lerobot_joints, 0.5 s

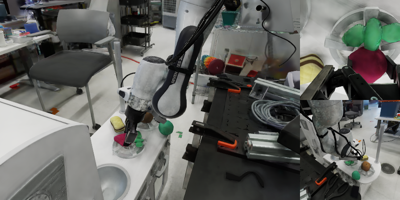R joints -15 80 11 -90 -29 184 -17, 628 33 42, 27 17 -95, -53 85 0, 53. Camera 291 522 598, 36 -76 -54, -90 -43 0
{"j1.pos": -14.8, "j2.pos": 80.3, "j3.pos": 10.9, "j4.pos": -90.1, "j5.pos": -29.1, "j6.pos": 184.2, "j7.pos": -16.7, "grip.pos": 61}

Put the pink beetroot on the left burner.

{"j1.pos": -14.3, "j2.pos": 80.2, "j3.pos": 10.5, "j4.pos": -90.3, "j5.pos": -28.8, "j6.pos": 184.6, "j7.pos": -15.9, "grip.pos": 89}
